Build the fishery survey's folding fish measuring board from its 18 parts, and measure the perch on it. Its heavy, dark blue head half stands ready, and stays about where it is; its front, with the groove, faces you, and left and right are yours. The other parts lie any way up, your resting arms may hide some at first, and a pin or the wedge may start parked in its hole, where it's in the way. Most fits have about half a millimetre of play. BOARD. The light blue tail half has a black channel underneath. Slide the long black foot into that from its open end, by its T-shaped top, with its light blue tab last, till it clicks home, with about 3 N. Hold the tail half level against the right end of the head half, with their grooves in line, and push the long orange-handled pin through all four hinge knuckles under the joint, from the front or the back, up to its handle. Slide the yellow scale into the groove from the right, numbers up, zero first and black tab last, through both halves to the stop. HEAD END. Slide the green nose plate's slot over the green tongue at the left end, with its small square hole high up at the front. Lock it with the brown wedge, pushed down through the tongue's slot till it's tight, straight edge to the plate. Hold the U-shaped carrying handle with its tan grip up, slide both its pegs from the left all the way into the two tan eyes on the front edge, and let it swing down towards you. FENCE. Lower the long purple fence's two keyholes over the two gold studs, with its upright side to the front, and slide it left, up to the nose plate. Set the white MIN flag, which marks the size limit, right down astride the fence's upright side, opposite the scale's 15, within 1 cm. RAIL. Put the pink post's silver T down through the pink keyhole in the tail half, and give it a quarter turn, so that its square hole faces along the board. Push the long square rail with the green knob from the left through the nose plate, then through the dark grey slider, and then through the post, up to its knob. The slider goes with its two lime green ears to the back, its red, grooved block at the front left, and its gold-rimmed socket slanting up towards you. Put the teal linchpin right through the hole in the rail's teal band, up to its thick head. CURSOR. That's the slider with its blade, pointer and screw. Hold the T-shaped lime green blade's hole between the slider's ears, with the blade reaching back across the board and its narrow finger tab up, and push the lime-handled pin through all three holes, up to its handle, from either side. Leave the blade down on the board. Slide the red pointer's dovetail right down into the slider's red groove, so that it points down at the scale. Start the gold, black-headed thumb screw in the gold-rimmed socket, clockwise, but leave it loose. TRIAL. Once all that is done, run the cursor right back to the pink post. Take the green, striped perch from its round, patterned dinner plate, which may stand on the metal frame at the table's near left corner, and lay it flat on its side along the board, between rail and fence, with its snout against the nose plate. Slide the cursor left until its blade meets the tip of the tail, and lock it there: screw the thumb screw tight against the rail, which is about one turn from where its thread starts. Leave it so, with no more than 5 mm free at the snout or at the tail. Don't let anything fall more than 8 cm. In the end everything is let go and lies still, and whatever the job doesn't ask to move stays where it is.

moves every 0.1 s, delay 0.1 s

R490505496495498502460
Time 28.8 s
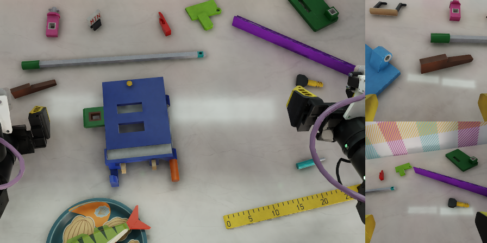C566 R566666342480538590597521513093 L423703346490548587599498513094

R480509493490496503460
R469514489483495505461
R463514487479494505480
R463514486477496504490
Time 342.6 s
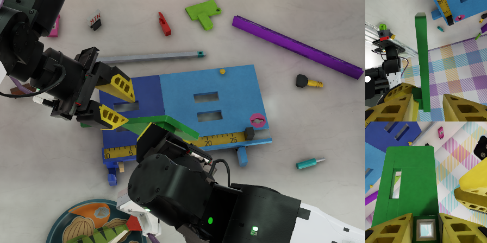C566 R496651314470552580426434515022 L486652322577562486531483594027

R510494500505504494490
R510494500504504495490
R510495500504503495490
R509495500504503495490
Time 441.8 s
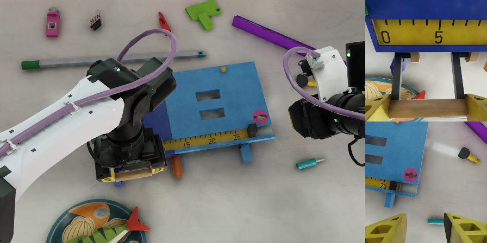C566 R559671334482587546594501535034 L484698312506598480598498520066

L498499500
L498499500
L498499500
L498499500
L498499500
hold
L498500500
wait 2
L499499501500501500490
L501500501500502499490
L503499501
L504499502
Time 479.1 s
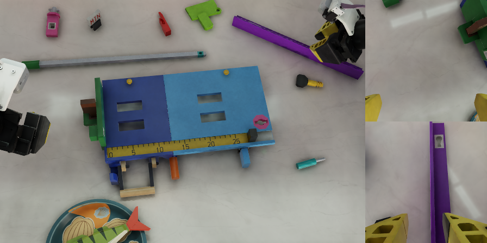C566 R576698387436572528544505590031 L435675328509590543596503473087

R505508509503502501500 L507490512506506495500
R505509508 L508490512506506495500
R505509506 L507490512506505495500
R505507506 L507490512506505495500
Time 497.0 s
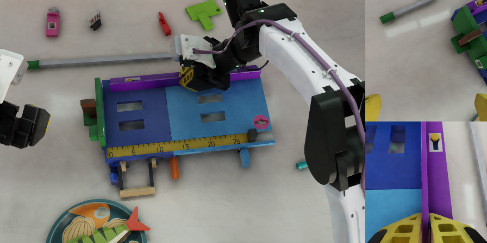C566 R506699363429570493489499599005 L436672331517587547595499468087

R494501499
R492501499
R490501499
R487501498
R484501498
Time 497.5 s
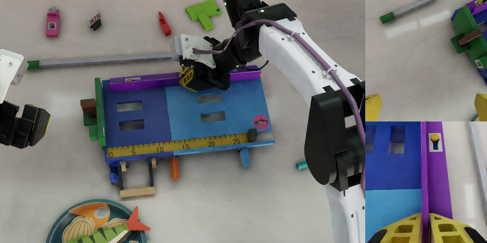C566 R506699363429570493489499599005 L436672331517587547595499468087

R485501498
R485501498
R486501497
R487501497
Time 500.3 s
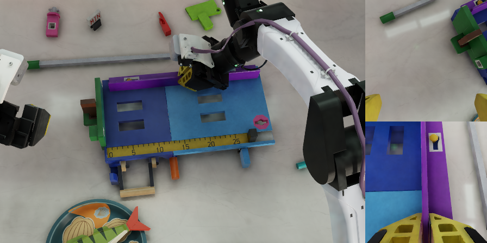C566 R505699363429570493489499599005 L436672331517587547595499468087

hold
R502501499
R502501499
R502501499
R502501499
R502500498
R503500497
R502500497
R502500497
R500500495
R497500495
R496500494
R495500495
R494500494
R493500494
R493500494
R493500494
R493500494
R493500494
R493500494
R493500494
R493500494
R493500494
R493500495
R493500495
R493500495
R493500495
R493500495
R497500496
R500500497498501500500
R502500498
R504500498498502499500
R506500499498502499500
R507500498498502499500
R507500498498502500500
R507500498498502500500
R505500497
R503500497
R503501497
R503500497
R503500497
R503500497
R503500497
R503500497
R503500497
R503500497
R503500497
R503500497
R503500497
R503500497
R503500497
R502500496
R502500495
R502500494
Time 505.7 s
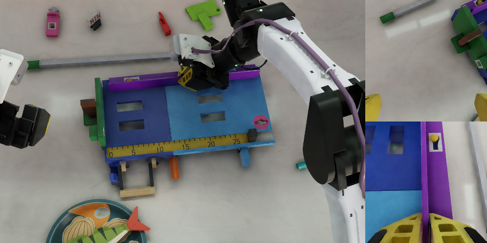C566 R505699363429570493489499599005 L436672331517587547595499468087

R501500494
R501500494
R501500494497501499500
R501500494497501499500
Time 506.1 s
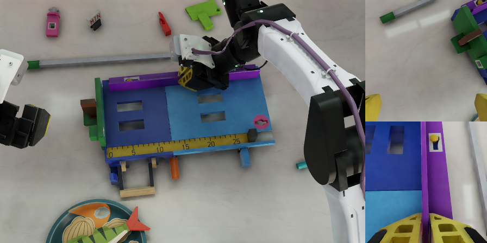C566 R505699363429570493489498599005 L436672331517587547595499468087

R501500494497501499500
R501500494497501499500
R501500494497501499500
R501500494497501499500
R501500494497501499500
R501500494497501499500
R501500494497501499500
R501500494497501499500
R501500494497501499500
R501500494497501499500
R501500496498501499490
R501500498499501500496
R501500500
R500500501500500500496
R500500501500500500514
R500500501500500500510
R500499501500500500507
R497495501
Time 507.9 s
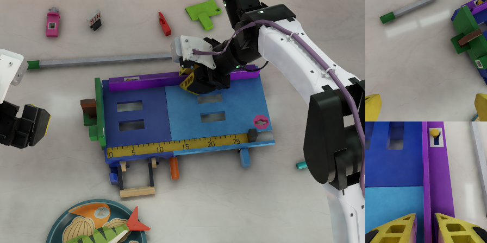C566 R506701363429570492489499599015 L436672331517587547595499468087

R498495501
R498495501
R498496500500501500500
R499496499499502500500
R499496499
R499496499
R499496499
R499496499
R499496499
R499496499
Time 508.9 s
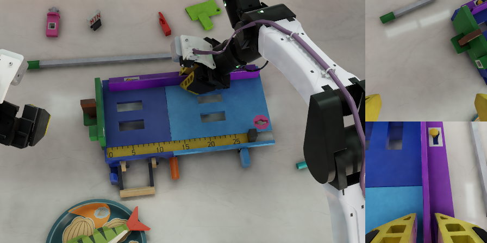C566 R506701363429570493490500599015 L436672331517587547595499468087

R499497499
R499497499
R499497499
R499497499
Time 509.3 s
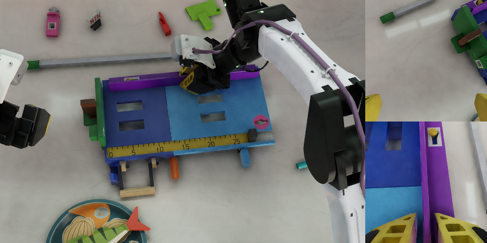C566 R506701363429570493491501600015 L436672331517587547595499468087

R500497499
R500497499
R500497500
R500497500
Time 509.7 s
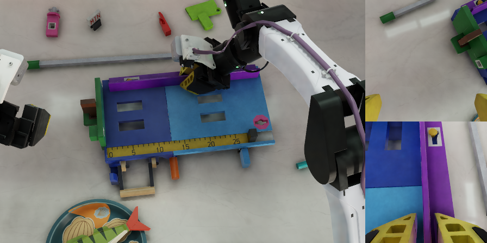C566 R506701363429570493491500600015 L436672331517587547595499468087

R500497500
R498496499
R496495498500499501500
R497495499
R498495500
R498495500
R498495500
R498495499
R498495499
R498495500
R498495500
R498495500
R497495500
R497496501
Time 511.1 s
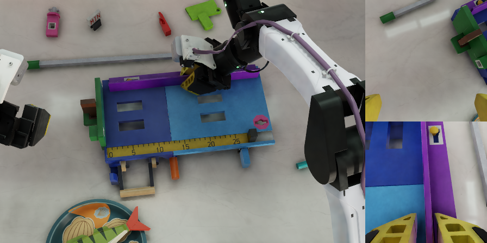C566 R507701363430571493491501600015 L436672331517587547595499468087

R496496501
R496496502
R497496502
R497496501
R497497501
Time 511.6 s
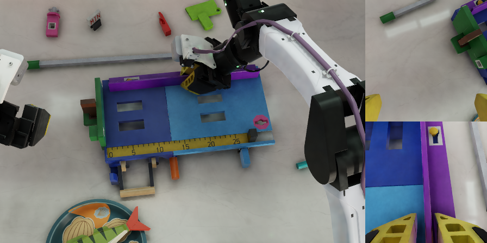C566 R507700363430571493491501600015 L436672331517587547595499468087

R497497500
R497498500
R497498500
R497498500
R498498501
R498498501
R498499501
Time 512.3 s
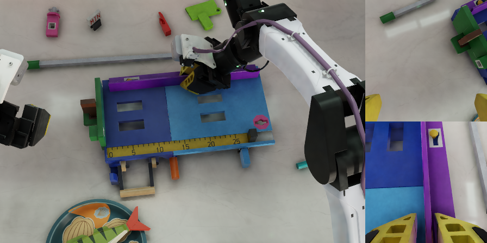C566 R506700363429570493491501600015 L436672331517587547595499468087

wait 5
R500499501501499500500
hold
R500499501501499500495
R501501500500499500495
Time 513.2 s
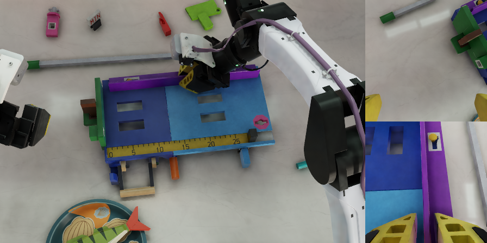C566 R506699363429570493490500600013 L436672331517587547595499468087

R501502500500499500494
R501502500500499500495
R501503499499499500495
R501503500499500500495
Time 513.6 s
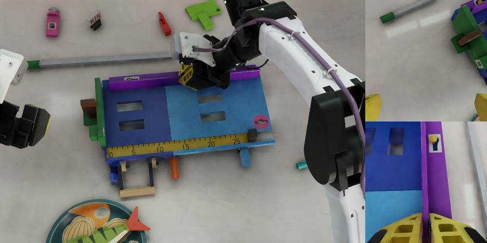C566 R506699364429570493489499599005 L436672331517587547595499468087

R501503500
R501503500
R501503500499500499505
R501503500
R501503500
R501503500
R501503500
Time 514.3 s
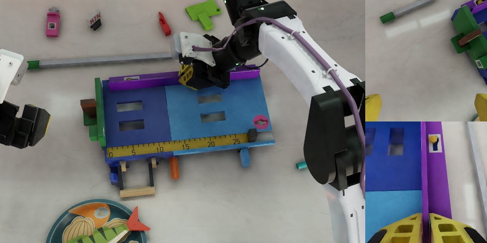C566 R506699364429570493489499599005 L436672331517587547595499468087

R501503500
R501503500
R501503499
R501503499
R501503499
R501503499
R501502499
R501502499
R503502499
R505500499500501500500
R505501499
R503501499
R502501498
R502501498
R502500498
R502501498
R502501497
R502501498
R502501498
R502501498
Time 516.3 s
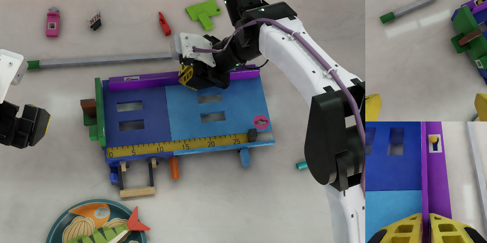C566 R506699364429570493489498599005 L436672331517587547595499468087

R502501498
R502501498
R502501498
R502501498
R502501498
R502501498
R501500498
R501500498
R501500498
R501500498
R501500498
R502501498498500500509
R502502498
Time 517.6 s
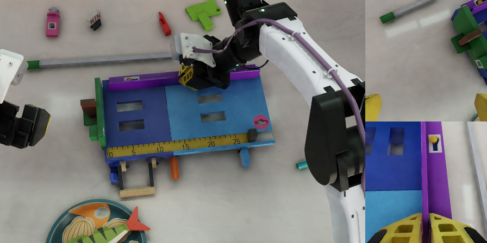C566 R506699364428570493489498599005 L436672331517587547595499468087

R502502498
R501502498
R498501498
R495501497
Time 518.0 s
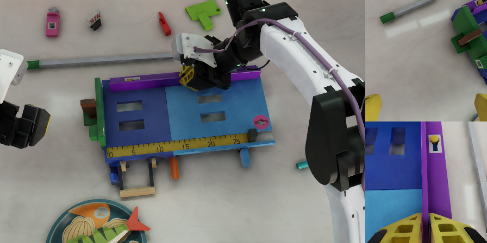C566 R506699363428569493489499599005 L436672331517587547595499468087

R494501497
R493501497
R495501498
R496501499
R496501499
R496501499
R496501499
R496501500
R496501500
R496501500
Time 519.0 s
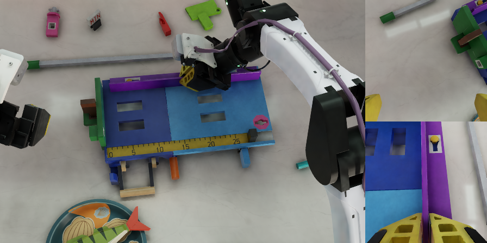C566 R506699363428569493490500599005 L436672331517587547595499468087

R497501500
R497501500
R497501500
R497501500
R497501500
R497500500
R497501500
R498501500
hold
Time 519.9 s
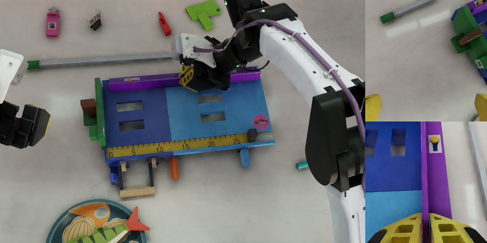C566 R506699363428569492490501600005 L436672331517587547595499468087

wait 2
R502500502
R504500504
R505500504
R504500504
R503500504
R501500503
R498500501
R497500501
R496500501
R496500501
R497500502
R497500502
R497500501
R497500501
R497500501
R497500501
R497500501
R497500501
R497500501
R497500502
R497500502
R497500501
R499500503
R502500505
R502500505
R501500505501498500500
R501500505
R500500505
R500500504
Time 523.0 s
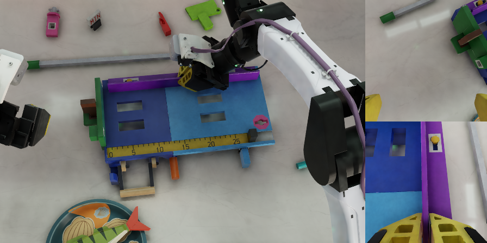C566 R505699363429570492489500599005 L436672331517587547595499468087

R499500503
R498500502
R498500503
R498500503
R498499503
R498500503
R499500503
R499500503
R500500502
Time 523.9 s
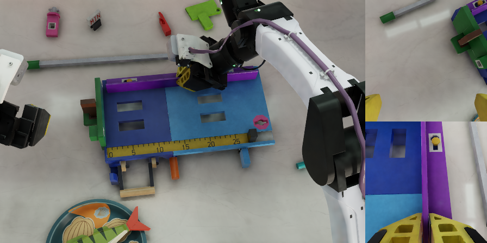C566 R504699363430571492489500599005 L436672331517587547595499468087

R501499502
R501500502
hold
hold
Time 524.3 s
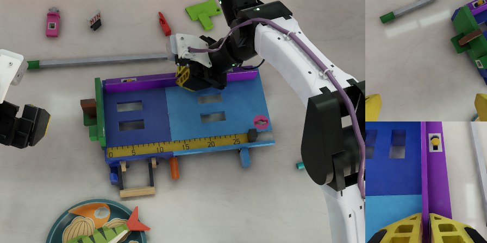C566 R504699363430571492488500599005 L436672331517587547595499468087

hold
hold
hold
hold
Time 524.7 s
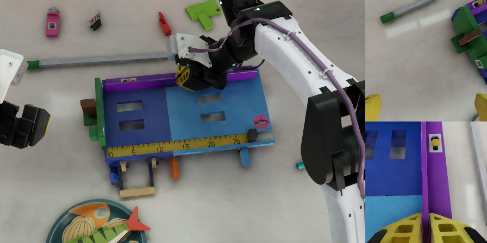C566 R504699363429570491488500599005 L436672331517587547595499468087

hold
hold
hold
R500500501
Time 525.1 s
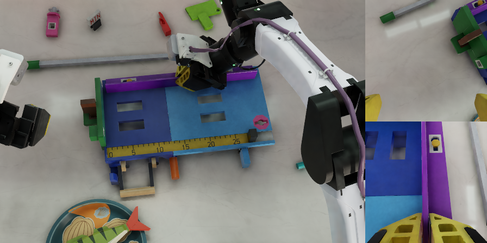C566 R504699363428569491488500599005 L436672331517587547595499468087

R499500500
R498500500
R496500500
R495500499
R493500499
R493500499
R492500499
R492500499
R492500499
R492500499
R492500499
R493500499
R494500499
R497500499
hold
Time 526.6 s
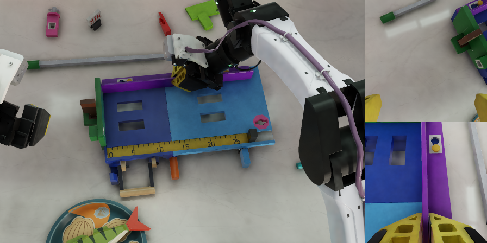C566 R502699363428569491488500599005 L436672331517587547595499468087

hold
hold
R501500500500501499515
R501500500500501499515
R502500500500501499509
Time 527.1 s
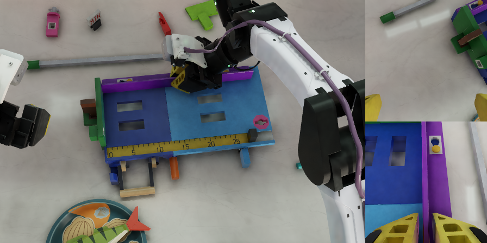C566 R501699362428569491488500599015 L436672331517587547595499468087

R506499502
R507499503
R507497503
R510490505
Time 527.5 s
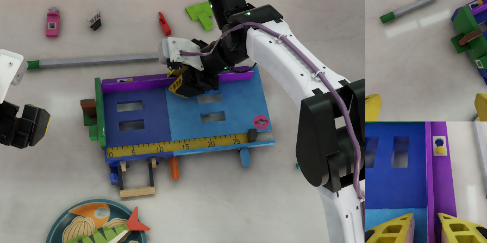C566 R500700361429570490487501599020 L436672331517587547595499468087

R514482506
R520471507
R524461506
R523459502
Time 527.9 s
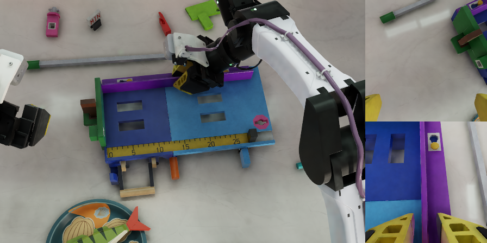C566 R504697364429570492490501599020 L436672331517587547595499468087

R521459497
R514468494
R508475493
R504481492
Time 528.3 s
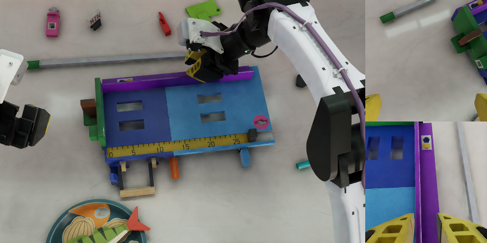C566 R509691365429570493490500600020 L436672331517587547595499468087

R503482494
R502482495502499502500
R502482496502499502500
R502482497503499502500
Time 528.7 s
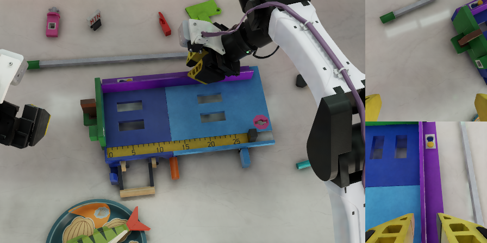C566 R509691364430571491490502599020 L436672331517587547595499468087

R502483498503499502500
R501485499
R500490499
R499496499
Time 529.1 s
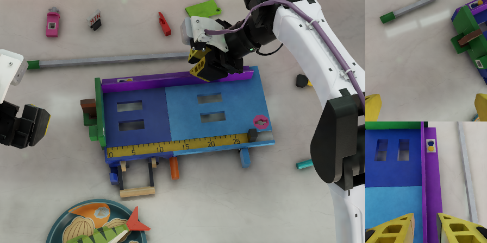C566 R510687364429571493489499599020 L436672331517587547595499468087

R498500499
R498502500
R499502500
R499502500
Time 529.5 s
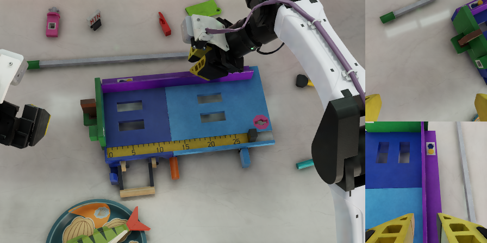C566 R510686364429570493489499599020 L436672331517587547595499468087

R499502500
R499502500
R500502500
R499502500
R500502500
R500502500
R508500494497506497500 L503503510501502500495
R517497488495512494500 L506506519502503499495
R524493486495517491500 L509509532503505498495
